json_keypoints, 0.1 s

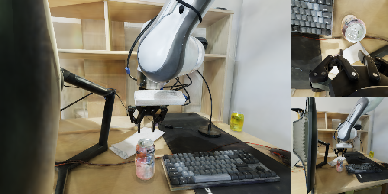R 555 304 146, 23 4 -97, -1 100 4, 50. Camera 129 380 339, 97 -17 -16, -17 -99 0
{"arm": {"points": [527.6, 299.7, 262.3, 555.4, 269.7, 144.3, 554.4, 339.3, 146.9]}}

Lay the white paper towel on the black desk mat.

{"arm": {"points": [570.3, 313.6, 234.5, 581.2, 275.6, 115.8, 603.3, 342.5, 117.3]}}
